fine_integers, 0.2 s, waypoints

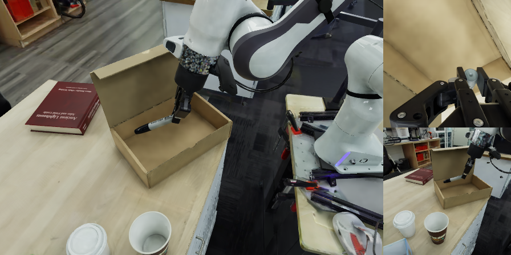R 532 140 164, 29 10 -95, -22 98 3, 20. Camera 404 617 640, 12 -68 -73, -98 -17 0
53181,13972,16395,-2994,28202,957,2043

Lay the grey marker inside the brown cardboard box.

54415,11078,14325,-3586,27368,924,4
